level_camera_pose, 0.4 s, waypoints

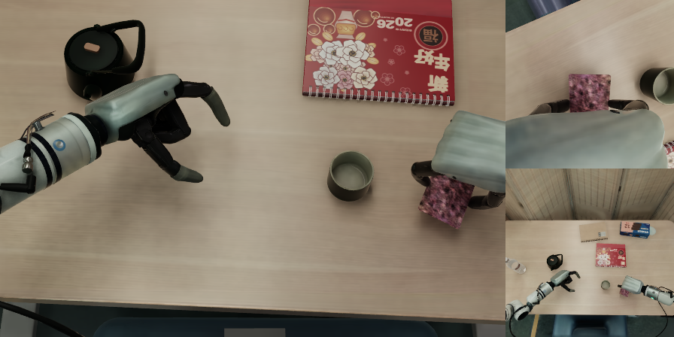R 251 796 337, -15 98 -15, -90 -7 43, 51, tips -14 85 129, -25 128 146, -29 68 88, -42 76 75, -56 79 64. L -46 739 369, 79 53 -31, 37 0 93, 70, tips -12 79 135, 1 138 148, 13 72 90, 29 79 81, 45 83 69. Camera 847, 1 91 42, 100 -1 0
R563699334485598485410493543051t500500500i500500500m500500500r500500500l500500500 L489685342579553469537500593070t500500500i500500500m500500500r500500500l500500500

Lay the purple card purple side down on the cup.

R549690336451582470429482568036t500499501 L489684342583547470534501594067
